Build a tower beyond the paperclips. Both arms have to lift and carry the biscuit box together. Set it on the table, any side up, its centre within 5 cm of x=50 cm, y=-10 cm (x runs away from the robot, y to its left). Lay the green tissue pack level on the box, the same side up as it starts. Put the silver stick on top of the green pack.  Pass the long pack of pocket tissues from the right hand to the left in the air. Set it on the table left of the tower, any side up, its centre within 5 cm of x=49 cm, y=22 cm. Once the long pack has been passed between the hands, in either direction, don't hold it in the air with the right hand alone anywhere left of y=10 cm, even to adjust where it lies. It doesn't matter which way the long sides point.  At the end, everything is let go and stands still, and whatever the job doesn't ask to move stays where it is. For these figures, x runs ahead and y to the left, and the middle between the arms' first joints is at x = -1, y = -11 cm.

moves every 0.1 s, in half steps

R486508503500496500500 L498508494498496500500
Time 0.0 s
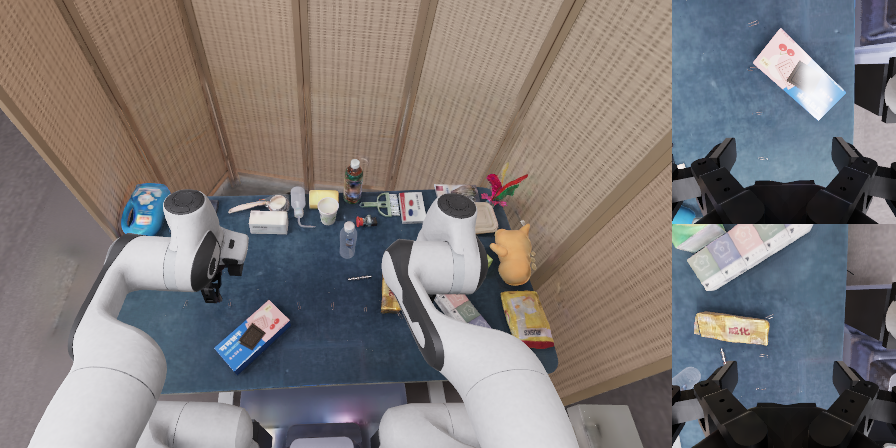C556 R553727355498600500499500400085e555642236 L431728356497600500496500400085e429642238

R470516504502492500500 L495516488496492500500
R445530509502486500500 L491530478494484498500
R423546512502480502500 L488544467490478497500
R411558511500478502500 L486552461488474497500
R405564513500478504500 L488556459488472495500
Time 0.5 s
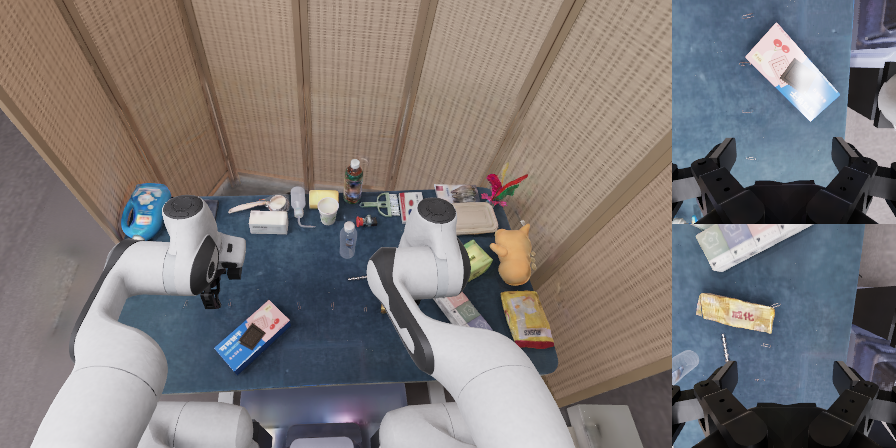C556 R543731356499600503508503400085e556641238 L429732353497600496504496400085e429642238

R405566515498478504500 L490556459488470495500
R407566517498478504500 L492554460490470493500
R431554512498482504500 L496542470492476494500
R429552512498482504500 L495542472492476494500
R425554512498482504500 L495544472494474492500
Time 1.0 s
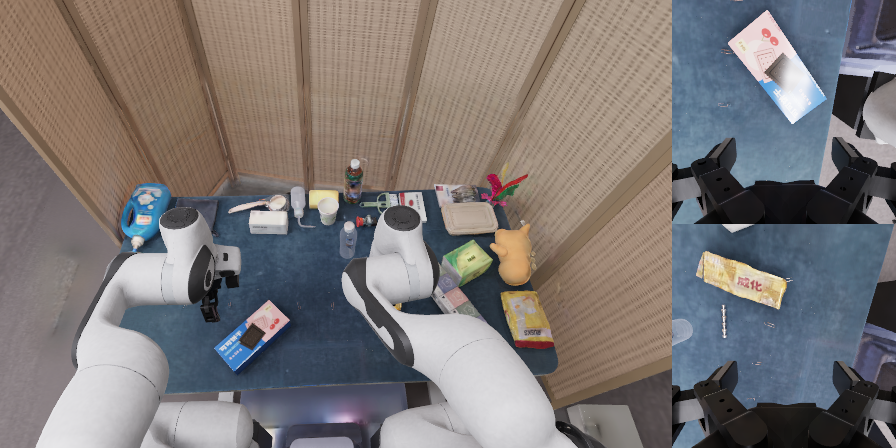C556 R530738359498600504520504402085e556638245 L427739347499599490516490402085e431642238

R415558514498478506500 L496550468492472492500
R429550508498484504500 L497544474494476494500
R427552510498482504500 L495546474494476494500
R423552512498482504500 L495548474494474492500
R413556515498478506500 L496554470494472492500
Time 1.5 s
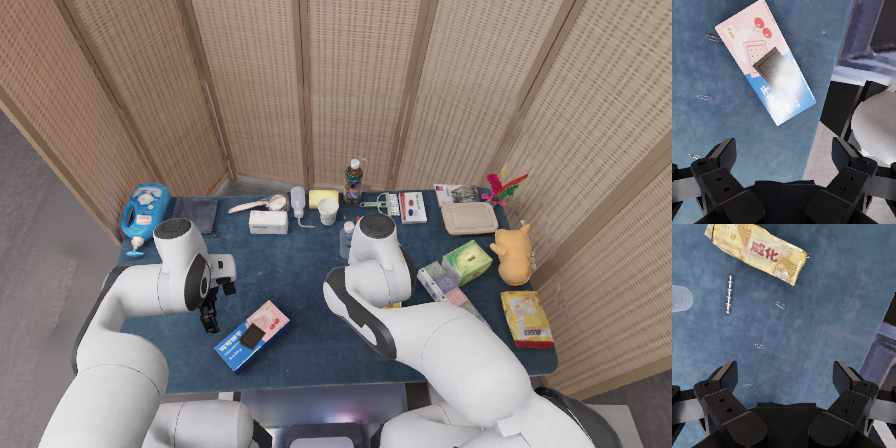C556 R517746361497600505532506406085e555636254 L425746341503599485529484406085e432642238

R427546512496484506500 L497546476494476492500
R423548516496482504500 L497548476494476492500
R419550518496482504500 L497548474494474492500
R409554521498478506500 L493554472492472492500
R425548516496484506500 L495546478494476492500
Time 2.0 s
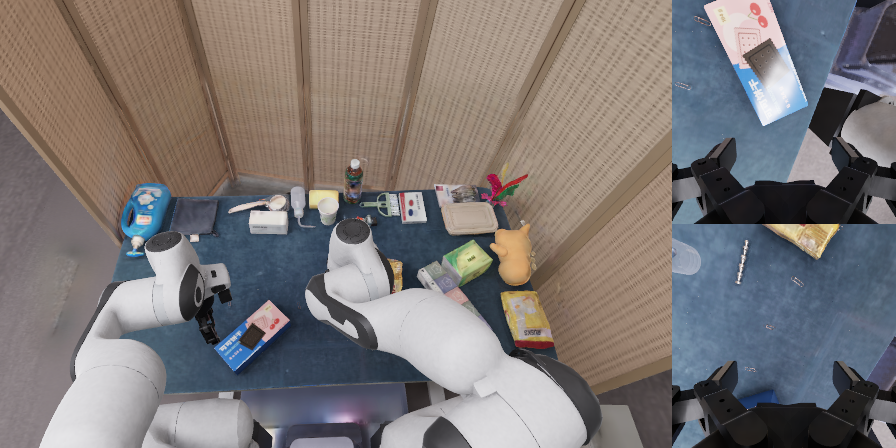C556 R504753363495600506543507410085e552634265 L423753336509598482539480410085e432642238

R421552516496482506500 L495548478494476492500
R419552518496482504500 L497550476492474492500
R409556519498480504500 L495556472490470491500
R425548514498484504500 L497548478492476492500
R423552516498482504500 L495550478492476492500
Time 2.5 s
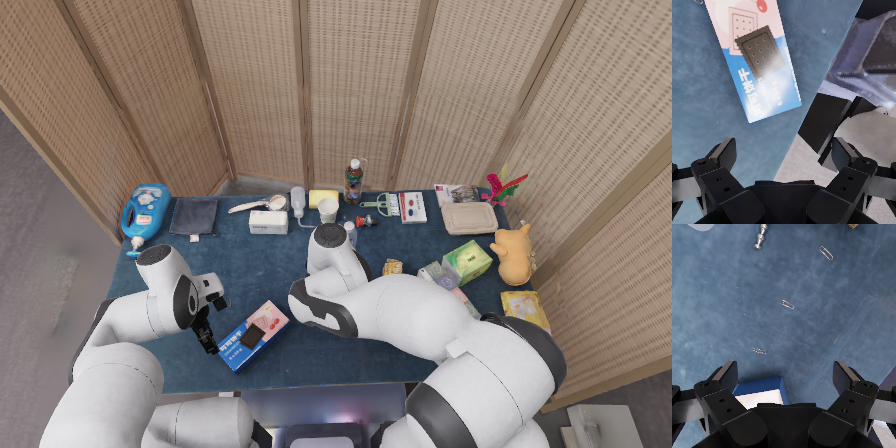C556 R491760364493600506552509415085e547634277 L421759331514597480549475416085e433641240

R423554518498480504500 L495552476492474492500
R415556520498478502500 L493556472493470490500
R429548516498482502500 L497548478492476492500
R429550518498482500500 L497548476492476492500
R435550519498482500500 L497546480494476492500
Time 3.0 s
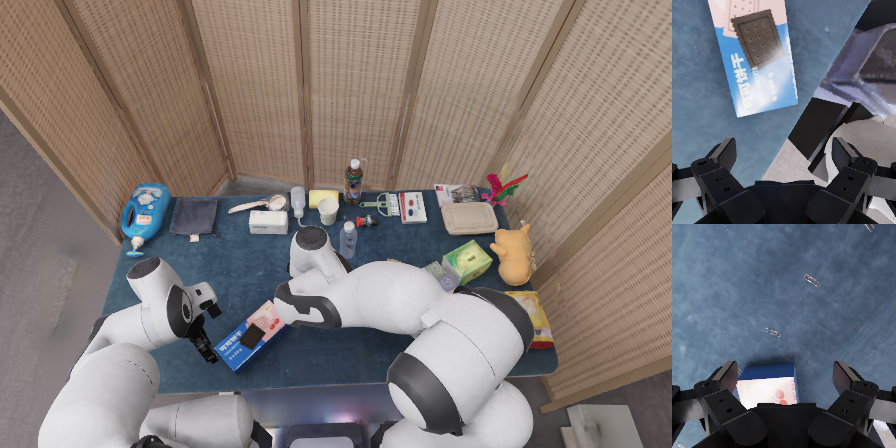C556 R479767366490599505561509421085e542636287 L420766326520595478557470424085e433640243

R437546519500482500500 L497544480494478492500
R441544517500484500500 L497542480494478492500
R449540515500486500500 L499538482494482494500
R463532512500488500500 L501530488496486496500
R469528510500490500500 L500526492496486496500
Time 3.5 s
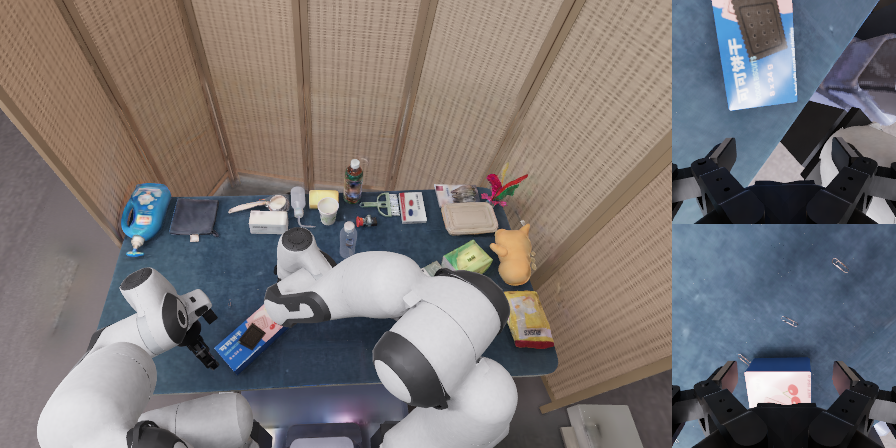C556 R470772368489599504567510426085e538639295 L419770323525594478563467430085e434639246

R473524511500492500500 L500524492496488496500
R474524509500492500500 L500526492498490496500
R474524509500492500500 L500526492498492498500
R474524507500492500500 L499526490498494498500e561490563
R474526507500492500500 L499528488e575492568
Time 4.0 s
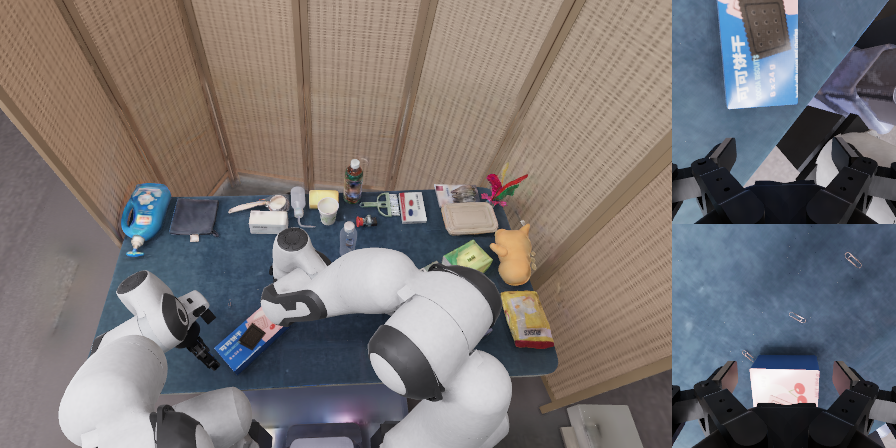C556 R467773369489599504569510428085e536640298 L419772323528594479566465434085e439638250

R478524507500492500500 L497526488498496498500
R482520507500494500500 L497520488e557500553
R486518507 L503514490
R490516505 L508510492
R490514505 L510508495
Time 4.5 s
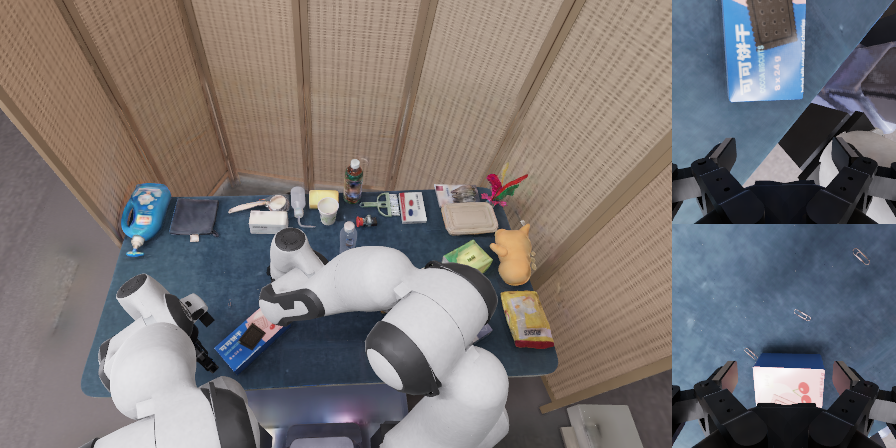C556 R465774369488599503569511429085e535641300 L417774321527594479568466435085e450638257

R492514504 L510506497
R492514504 L506506496
R492514504 L504504498
R494512502 L502504498
R496508502 L502504498
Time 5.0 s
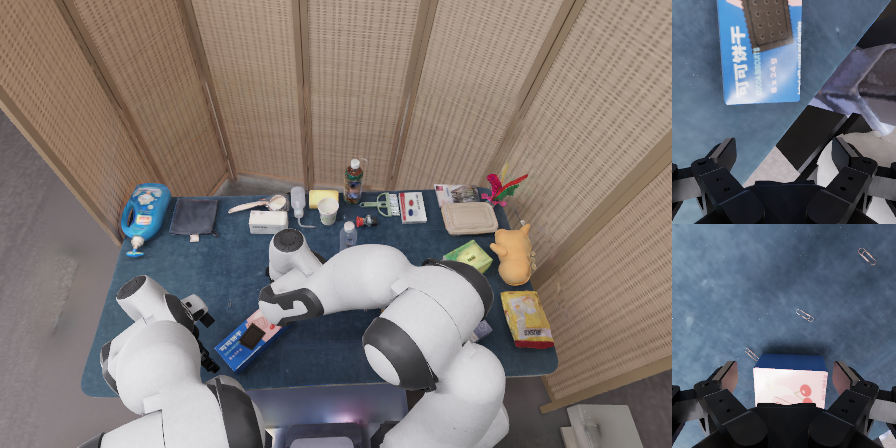C556 R465776369489599503571510430085e535642301 L418774321529593479567465435085e452638258

hold
hold
R502494500 Le490498499
R502494498 Le490498497
R502496498
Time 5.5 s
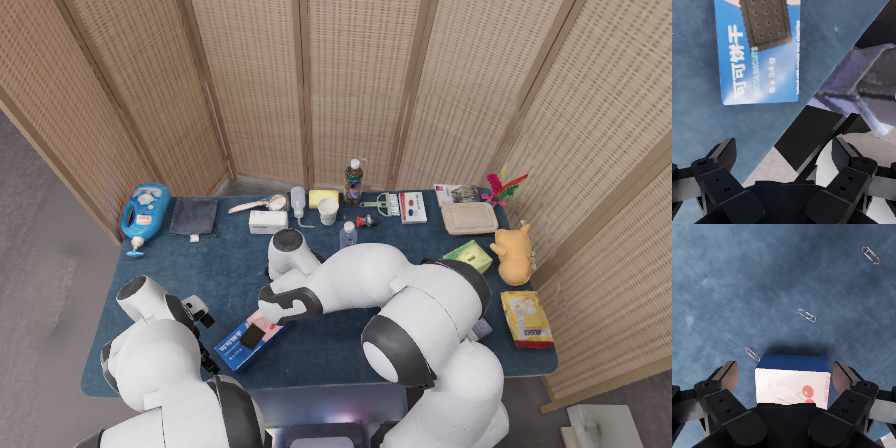C556 R464777370488599503571511430085e534643302 L418775321530593478567464435085e451638259

R504496498
R504496498 Le492498496
R504496498 Le492498496
R504496498 Le492498496
R504496498 Le492498496
R504504496500500500465 L498508504500500500460
R504512496500500500465 L498516504500502500460
R502536494500502500466 L498540504498502500460
R502558492500502500481 L498562504498502498470
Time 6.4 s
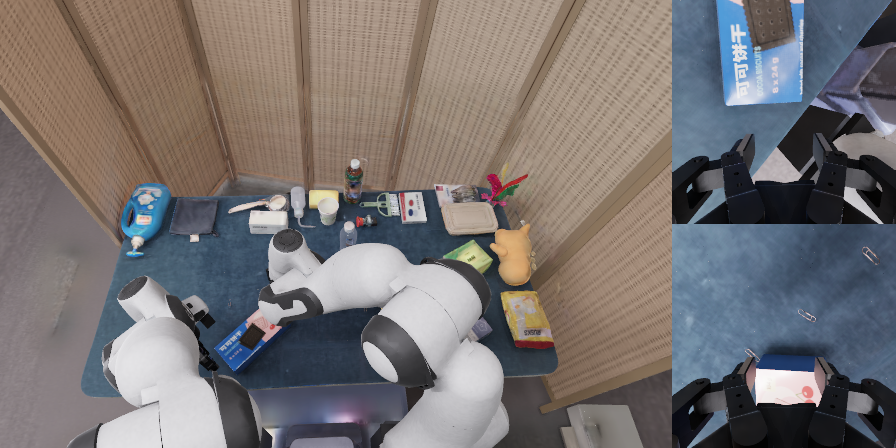C556 R464777370489599504571511430052e534643303 L418777321529593479567465434048e449637262

R502584492 L502582502496500496485
R500602494 L504594500496500496500
R498604496 L510594503496500496500
R496600498 L514588505496500496500
R490576495 L517566513
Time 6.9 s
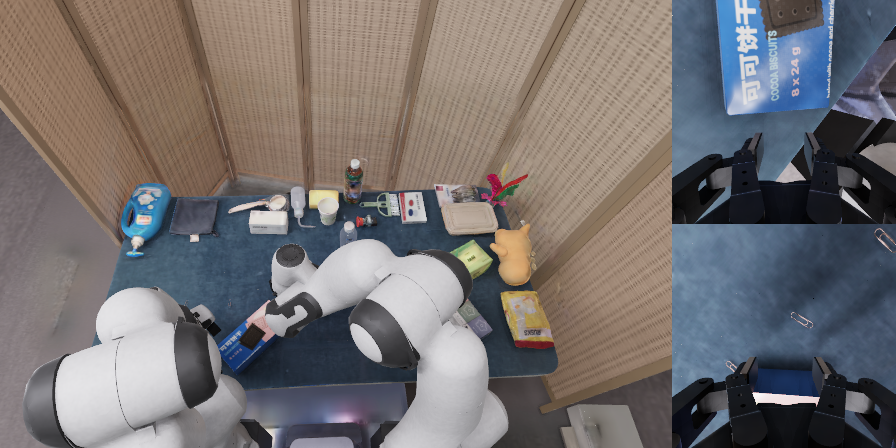C556 R465792367489599503571510430050e530648310 L418792321529593477566464435038e435634280

R484554493 L521544523
R474530491 L522522535
R469516486 L526508541
R471510488 L522500537
R474510491 L520498533
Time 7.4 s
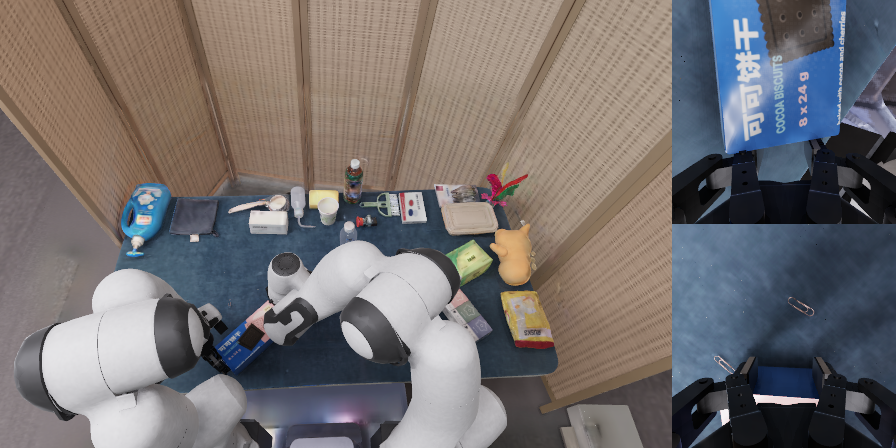C556 R462796364489599503571510430050e527650312 L422796324531592477565462434038e427635289

R480508493 L517496527
R480504493 L517494527
R478494491 L519482529
R477484489 L519472529
R477462489 L519450527
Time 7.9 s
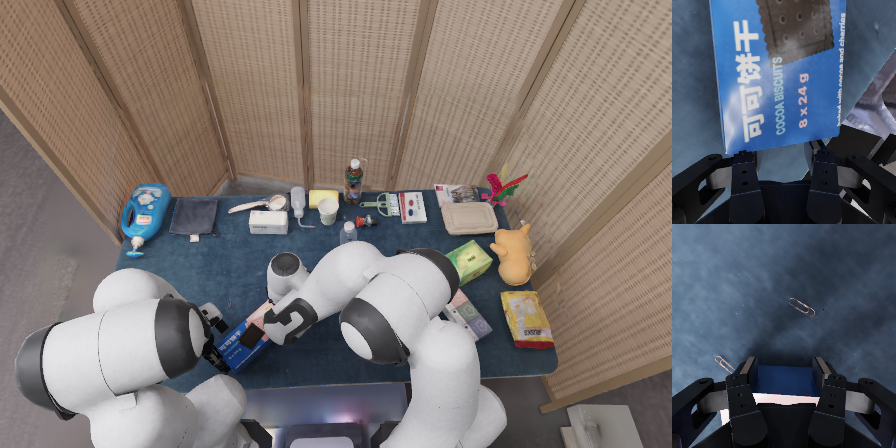C556 R462796365489599503570510430050e527650311 L422796324531592477565462434038e428635288

R477442487 L519430525
R479426487 L513414523
R479416487 L509406518
R479430483 L507420514504500506500
R481448479 L507436510504498506500
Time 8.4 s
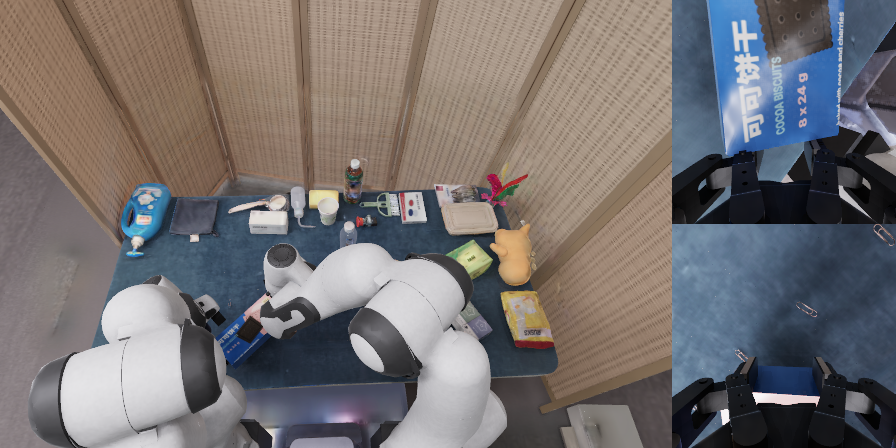C556 R462785367490599506571511430050e530646306 L422786326532592476564461434038e437634278

R483472477 L508456508502498506500
R483488473494500504500 L510472505
R485496471494500504500 L512480503
R485498471494500504500 L512484503
R485498473494500504500 L512484503
